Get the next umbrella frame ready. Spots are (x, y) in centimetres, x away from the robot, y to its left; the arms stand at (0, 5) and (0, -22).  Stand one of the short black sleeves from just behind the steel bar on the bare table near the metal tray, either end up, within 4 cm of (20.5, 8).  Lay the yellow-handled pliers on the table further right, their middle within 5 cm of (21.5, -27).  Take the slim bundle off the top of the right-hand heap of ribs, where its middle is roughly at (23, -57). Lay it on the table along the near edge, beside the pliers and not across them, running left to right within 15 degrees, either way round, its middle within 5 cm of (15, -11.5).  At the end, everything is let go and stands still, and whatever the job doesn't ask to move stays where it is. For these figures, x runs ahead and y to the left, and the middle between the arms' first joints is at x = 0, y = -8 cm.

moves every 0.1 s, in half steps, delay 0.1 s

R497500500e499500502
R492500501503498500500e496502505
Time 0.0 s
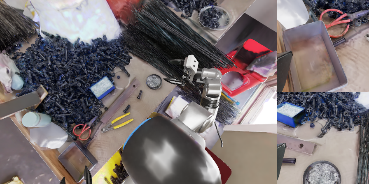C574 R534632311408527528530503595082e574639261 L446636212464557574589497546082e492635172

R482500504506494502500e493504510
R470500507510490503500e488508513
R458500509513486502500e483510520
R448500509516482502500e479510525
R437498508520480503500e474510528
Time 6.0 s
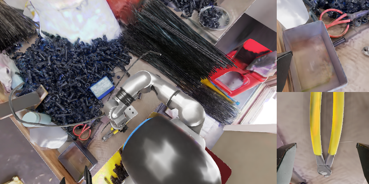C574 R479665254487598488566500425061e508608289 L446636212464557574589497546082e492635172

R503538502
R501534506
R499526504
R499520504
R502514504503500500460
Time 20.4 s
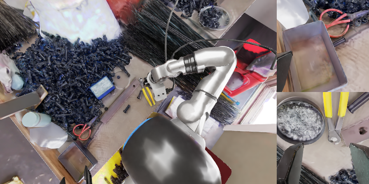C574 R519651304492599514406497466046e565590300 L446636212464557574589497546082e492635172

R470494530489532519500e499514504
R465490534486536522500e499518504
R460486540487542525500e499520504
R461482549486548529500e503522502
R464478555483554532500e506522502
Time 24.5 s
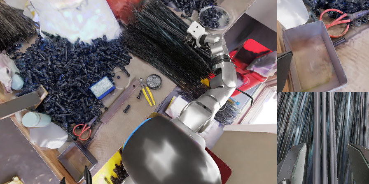C574 R563645364451560563553464576041e580611290 L446636212464557574589497546082e492635172

R504524501
R503516500498500496460
R502512497498500496460
R501510496497500498473
R500508497498498499475
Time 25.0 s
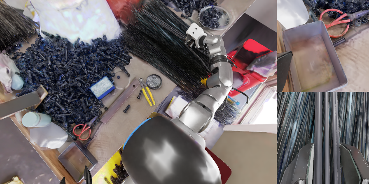C574 R564648365452561563553463576026e578613292 L446636212464557574589497546082e492635172

R500508497498498499475
R500508497498498499475
R498480483
R493452472
R477410468
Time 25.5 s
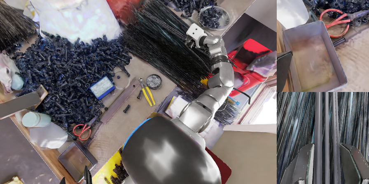C574 R565648363454564562552463577025e579611290 L446636212464557574589497546082e492635172

R451370479507498508490
R450386497513496510490
R464428505512498511490
R484464511510500510490
R493476510509500504490
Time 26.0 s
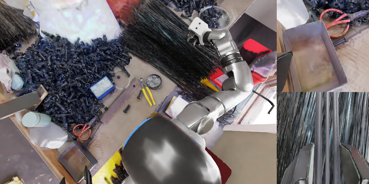C574 R561634357454565560552465578025e586602285 L446636212464557574589497546082e492635172

R496478509508500503490
R496480509508500503490
R497484508506500502490
R496488505
R499494502
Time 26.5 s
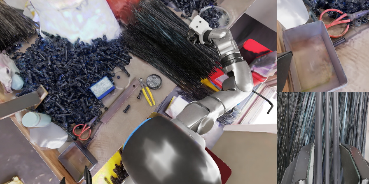C574 R561632358453563562553464577025e586602285 L446636212464557574589497546082e492635172

R499498502
R500500500
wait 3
R492502497499498502490e499500502
R468500493499490502490e498500503
R432498484498480503490e494498508
R394496469496468505490e490498513
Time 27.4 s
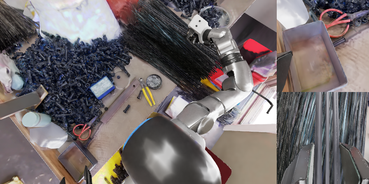C574 R557631358450561561551463578025e585602286 L446636212464557574589497546082e492635172

R368498450494458505490e488496516
R350498426491448506490e485494516
R341500402489442504490e483492520
R344504377489438502490e483492520
R355508353486434499490e481490519
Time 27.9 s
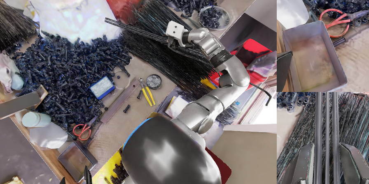C574 R528629345430561537521468592025e582601289 L446636212464557574589497546082e492635172

R377514334484432495490e481488519
R401518322483432492490e480488517
R430524316482436487490e481488516
R457528319485438484490e482486514
R486532328484444481490e484486511
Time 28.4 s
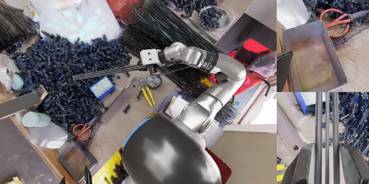C574 R504630310425566493471477593025e578597293 L446636212464557574589497546082e492635172

R507532346485450479490e487486508
R520528365487456480490e490488507
R528526391489464482490e491492506
R528522419492474484490e495496504
R521516448494486488490e496498502
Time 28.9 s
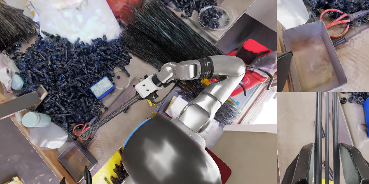C574 R505635280442573464438489577025e575594295 L446636212464557574589497546082e492635172

R513510475495494494490e499500502
R507508490
hold
hold
hold
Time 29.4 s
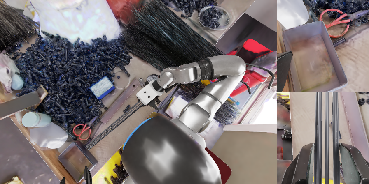C574 R507636275447575460434493575025e574593295 L446636212464557574589497546082e492635172

hold
R499502502e500504500
R499508504498504499490e502508501
R498516506497508500490e502514501
R498528509497512498490e500520503
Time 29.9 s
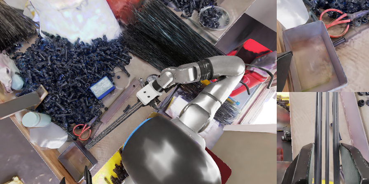C574 R507637275446574459434493575025e574594296 L446636212464557574589497546082e492635172

R498538506495514496490e500526503
R499544502494516495490e498532506
R502554497492516494490e496536505
R504558488493512492490e494538505
R503560482494508491490e490540507
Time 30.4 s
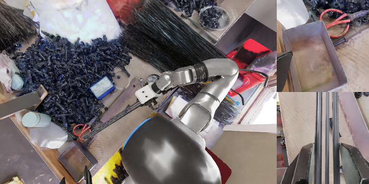C574 R505644276442572463443497582025e574601297 L446636212464557574589497546082e492635172

R505562474494506491490e484542508
R507564463496502489490e482540507
R511560456496498489490e480538507
R513554450497492490490e477536508
R515550446497490490490e478534506
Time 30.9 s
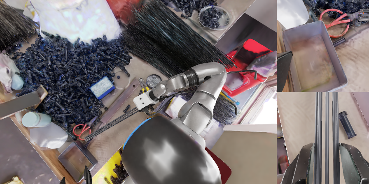C574 R504656271444574463446501584025e570609299 L446636212464557574589497546082e492635172

R514542448500488493490e476530505
R515536449500488493490e476524505
R518528456499488494490e482518504
R516520462499488494490e486514502
R513512472500490497490e492510501
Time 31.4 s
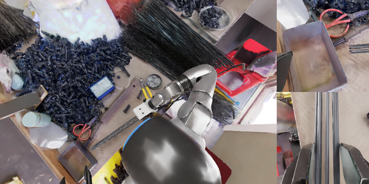C574 R506664263449577460441503581025e565615300 L446636212464557574589497546082e492635172

R507504480500494500490e494506501
R507500488
R504496488
R502494487
R504494488
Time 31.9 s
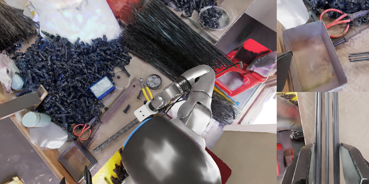C574 R507666261451577460440503580025e564616300 L446636212464557574589497546082e492635172

R503496490
R502498494
hold
hold
hold
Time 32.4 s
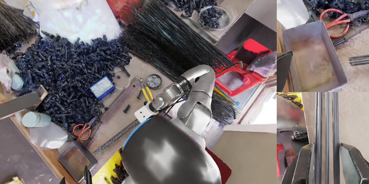C574 R507665260451577459439503579025e564616300 L446636212464557574589497546082e492635172

R500512500
R500524500
R500532500498498499490
R500526503
R500518503
R502508501500500500518
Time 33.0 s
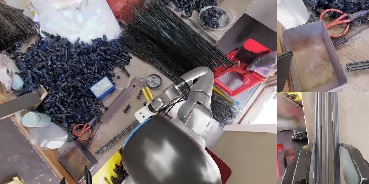C574 R507670260451577458438503578025e564618299 L446636212464557574589497546082e492635172

R502504501500500500518
R502502501500502500515
R505506504
R505506504
R503504502
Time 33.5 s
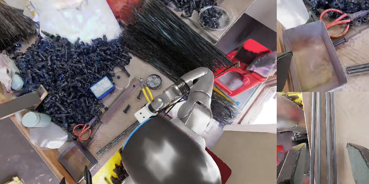C574 R507670260451576458438503578041e564618299 L446636212464557574589497546082e492635172

R503502502
R501474508
R502446514
R503424532
R504420545
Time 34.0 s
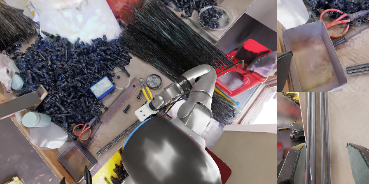C574 R508665263451578460439502579041e565613300 L446636212464557574589497546082e492635172

R503418557
R498414556496498505500
R493442537496498505500
R489468514495500506500
R487488500495500506500
